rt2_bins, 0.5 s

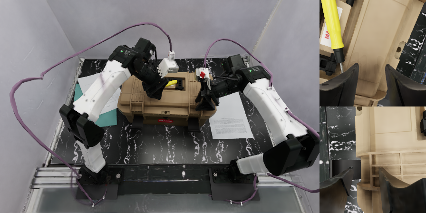R 248 -127 239, 1 81 -58, 99 -11 -12, 41. L 296 36 250, 6 -60 -80, -95 -27 13, 40. Camera -121 24 846, 51 1 -86, -1 -100 -2

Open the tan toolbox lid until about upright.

0 141 127 126 139 128 128 143 143 117 127 131 128 138 144
